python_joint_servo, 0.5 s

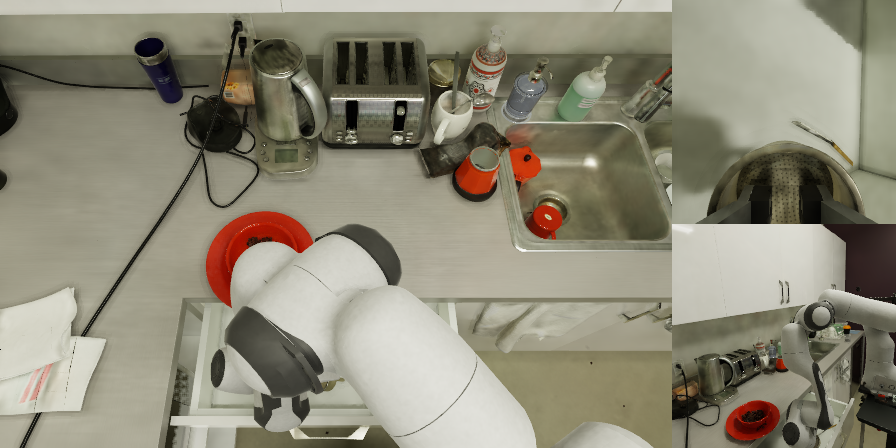R joints 44 71 9 -110 -53 132 144, 221 254 80, 3 -67 -74, 4 -74 67, 15. Camera 90 212 1141, 45 1 -89, 0 -100 -1
arm.servo_j([0.763, 1.241, 0.166, -1.925, -0.920, 2.299, 2.517])
arm.gripper.move(0.015)

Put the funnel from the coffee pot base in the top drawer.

arm.servo_j([0.764, 1.260, 0.161, -1.905, -0.920, 2.302, 2.513])
arm.gripper.move(0.043)
